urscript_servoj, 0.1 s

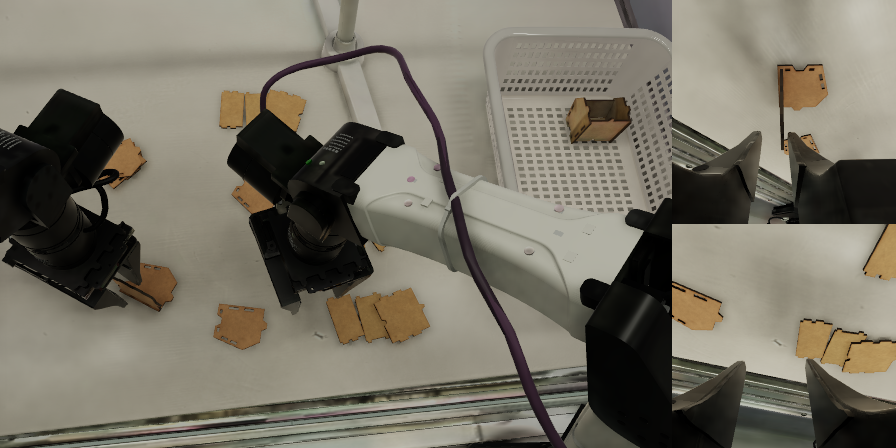R joints 50 108 78 -54 -2 29, 197 -31 61, 2 10 -99, 36 -93 -9, 51. L joints -24 85 54 -60 0 -86, 202 180 69, -1 1 -100, 88 -47 -1, 21. Camera 21 5 719, 37 -9 -93, -2 -100 9
servoj([0.8722, 1.8839, 1.3578, -0.9453, -0.0426, 0.5122]) # right
rq_move(105) # right
servoj([-0.4145, 1.4861, 0.9481, -1.0428, -0.0042, -1.4935]) # left
rq_move(191) # left

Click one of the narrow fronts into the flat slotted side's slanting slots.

servoj([0.8834, 1.9461, 1.3402, -0.9535, 0.0064, 0.5497]) # right
rq_move(104) # right
servoj([-0.4163, 1.4387, 1.0342, -1.1237, -0.0034, -1.4335]) # left
